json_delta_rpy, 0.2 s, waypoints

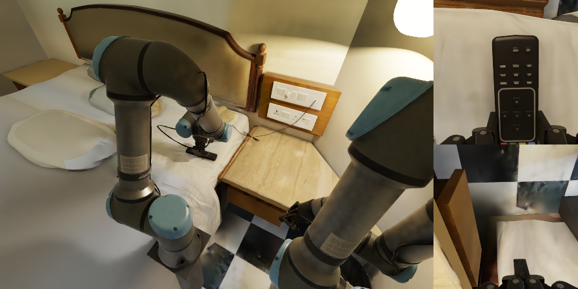R 302 -44 228, -2 54 -84, -100 1 3, 0. L 452 440 255, 0 0 -100, -99 -12 0, 42. Camera -206 -9 1044, 65 35 -68, 47 -88 0

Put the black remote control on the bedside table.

{"right": {"position": {"x": 0.2, "y": 0.0, "z": 0.1}, "rotation": {"roll": 0.0, "pitch": 0.0, "yaw": 0.1}}, "left": {"position": {"x": 1.5, "y": -0.4, "z": 15.9}, "rotation": {"roll": 0.0, "pitch": -0.2, "yaw": 0.0}, "grip": 0.02}}
